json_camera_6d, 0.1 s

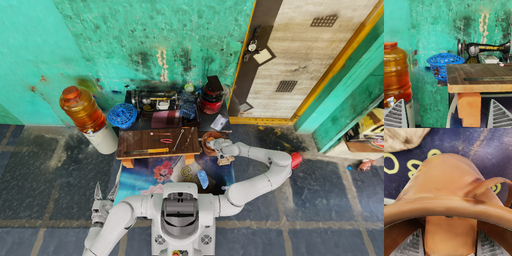R 150 104 1568, -18 -6 98, -96 21 -16, 71. L -523 348 1301, -4 -73 68, 100 -2 5, 108. Camera 1507, 3 -51 -86
{"right": {"position": [0.150, 0.104, 1.568], "rotation": [0.192, 0.976, 0.099, -0.965, 0.206, -0.165], "gripper": 0.071}, "left": {"position": [-0.523, 0.348, 1.301], "rotation": [0.021, -0.679, -0.734, 0.999, -0.019, 0.046], "gripper": 0.108}}

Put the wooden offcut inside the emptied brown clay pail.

{"right": {"position": [0.150, 0.105, 1.574], "rotation": [0.191, 0.976, 0.103, -0.965, 0.206, -0.165], "gripper": 0.064}, "left": {"position": [-0.523, 0.348, 1.301], "rotation": [0.021, -0.678, -0.734, 0.999, -0.019, 0.045], "gripper": 0.110}}
